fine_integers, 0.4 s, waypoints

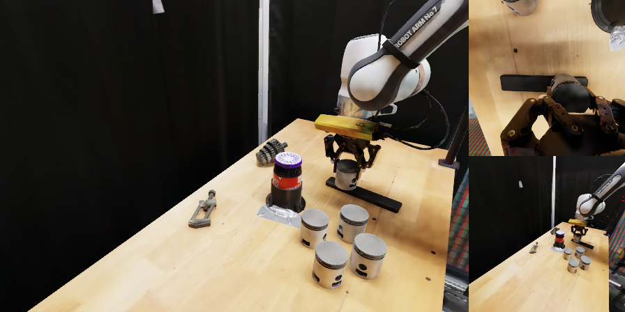R 562 -89 57, -6 1 -100, 99 -10 -6, 58. Camera 412 612 475, 53 -69 -48, -80 -60 -3
56163,-8885,5672,-22891,-20798,535,5804

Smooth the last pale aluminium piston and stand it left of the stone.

60090,-9333,5568,-23302,-21029,101,1711
